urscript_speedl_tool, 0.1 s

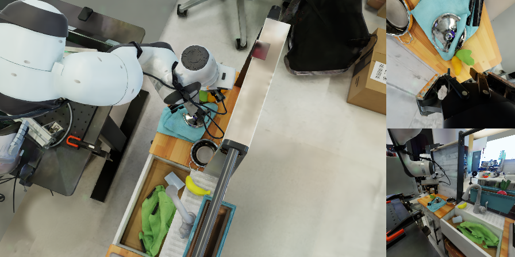R 74 1147 437, 20 97 12, -53 0 85, 58. Camera 1215, 0 97 25, 100 0 0

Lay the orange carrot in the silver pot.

speedl(in_tool([-0.002, 0.000, 0.045, -0.01, 0.06, 0.02]), a=5)
rq_move(81)
